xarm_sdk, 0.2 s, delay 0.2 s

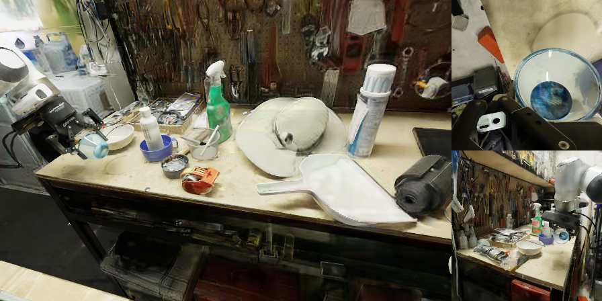R 417 -52 91, 9 -43 -90, 96 -19 19, 78. Camera -25 -613 447, 78 27 -56, 28 -96 -8
arm.set_servo_cartesian([416.7, -52.5, 91.2, 168.2, 23.6, 74.0])
arm.set_gripper_position(749)

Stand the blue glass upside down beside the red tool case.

arm.set_servo_cartesian([424.2, -3.5, 84.0, 169.0, 46.8, 75.8])
arm.set_gripper_position(355)
